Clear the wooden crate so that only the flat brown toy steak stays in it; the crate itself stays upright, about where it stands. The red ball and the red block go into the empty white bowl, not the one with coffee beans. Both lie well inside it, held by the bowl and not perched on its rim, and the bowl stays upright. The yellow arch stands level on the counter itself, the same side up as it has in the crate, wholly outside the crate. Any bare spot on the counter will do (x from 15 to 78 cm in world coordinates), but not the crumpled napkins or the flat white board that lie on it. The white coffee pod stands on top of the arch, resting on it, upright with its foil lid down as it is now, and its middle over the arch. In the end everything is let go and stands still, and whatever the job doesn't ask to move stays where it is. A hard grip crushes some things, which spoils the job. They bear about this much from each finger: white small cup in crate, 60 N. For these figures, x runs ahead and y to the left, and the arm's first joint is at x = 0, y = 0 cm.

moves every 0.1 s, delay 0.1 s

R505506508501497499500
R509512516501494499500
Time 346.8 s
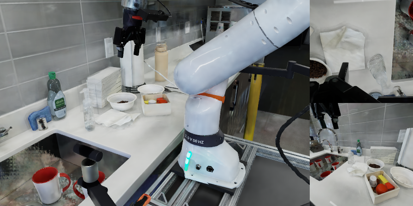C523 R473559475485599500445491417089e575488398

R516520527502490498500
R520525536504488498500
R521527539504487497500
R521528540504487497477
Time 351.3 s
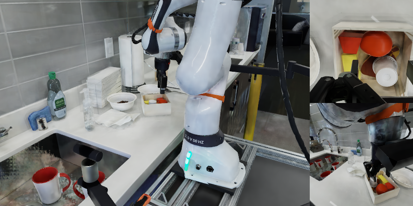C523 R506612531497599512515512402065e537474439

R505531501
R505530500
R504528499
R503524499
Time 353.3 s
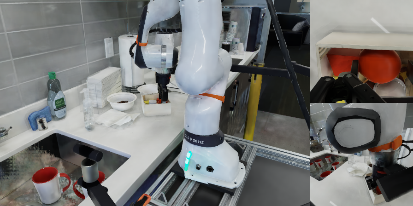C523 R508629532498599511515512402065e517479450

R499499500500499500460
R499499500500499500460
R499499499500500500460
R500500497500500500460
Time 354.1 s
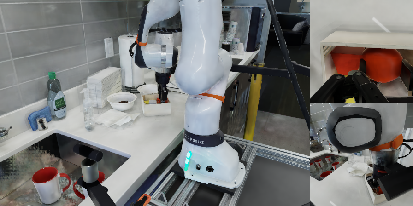C523 R507628533498599512516512402048e517479450

R500501496
R500501496
R500501496
R500494494
R500486492
R499470493
R498454496501503501490
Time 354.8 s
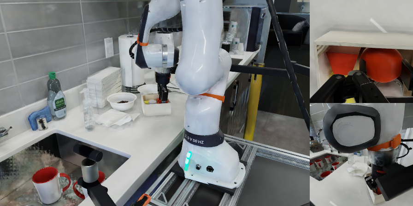C523 R508628531500599511517511402048e520478448

R494443501500512503490
R492437503499521506490
R489446517499526506490
R489457534499529504490
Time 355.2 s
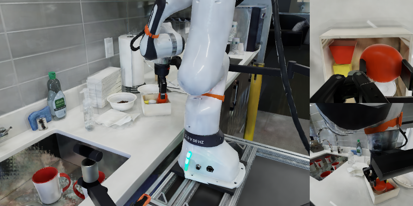C523 R507616529501600508508508401048e533475442

R489473548499529502490
R488487556498530500490
R490496548499522497490
R490502551498522495490
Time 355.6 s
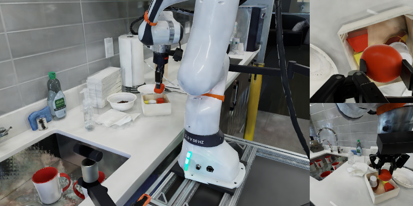C523 R504607537495600506480505402048e534475441

R488504554498524495490
R489502546499519496490
R489501549499519496490
R489501547499519497490
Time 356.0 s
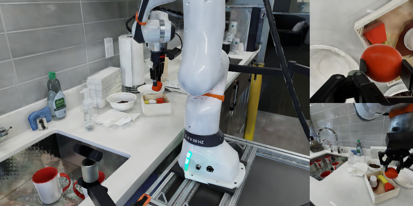C523 R501608547498600503462502408048e521478448

R490500547499520498490
R491500545499518498490
R491500540499515498490
R491500535500513498490
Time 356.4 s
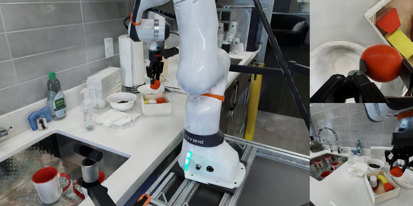C523 R499609555498600501447500415048e512482453

R491499531500511498490
R491499527500510498490
R492498523500507499490
R493497523501507499490
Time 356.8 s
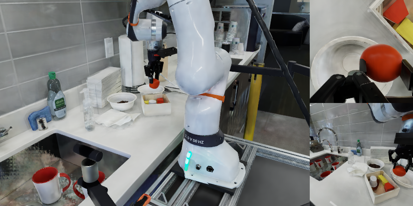C523 R498610560499600500440499420048e507485457

R493497522501507499490
R492497523501508499490
R492497521500507499490
R493498519501505499490
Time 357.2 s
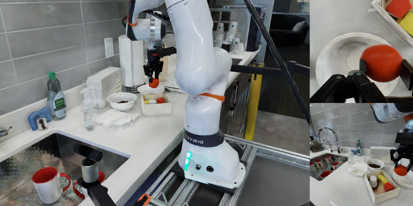C523 R497610563500600499436499423047e506487459

R494498516501503500490
R494498514
R494497513
R494496513
